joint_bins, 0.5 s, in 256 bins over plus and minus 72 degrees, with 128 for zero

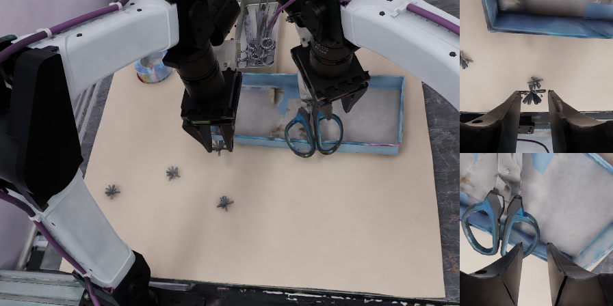R joints 46 140 133 -67 4 15, 353 61 77, 22 16 -96, 52 -85 -2, 29. L joints -13 100 73 -62 0 -19, 268 232 81, -1 1 -100, 10 -99 -1, 28. Camera -82 -29 703, 45 32 -84, 24 -94 -23

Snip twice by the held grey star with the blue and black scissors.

128 131 128 128 128 128 82 128 128 128 128 128 128 77
